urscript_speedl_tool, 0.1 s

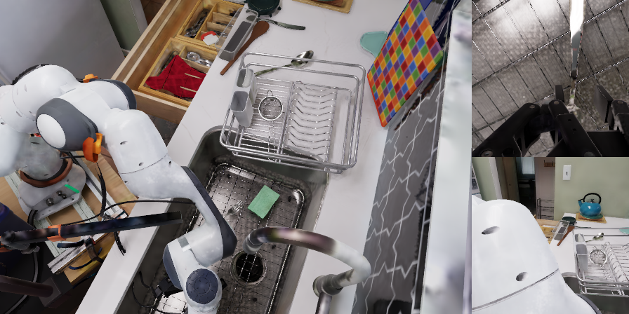R -91 1070 52, -7 100 -3, 77 7 63, 38. Camera 1135, 0 89 45, 100 0 0

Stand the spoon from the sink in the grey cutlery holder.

speedl(in_tool([0.003, -0.001, 0.017, 0.00, 0.00, 0.00]), a=5)
rq_move(145)
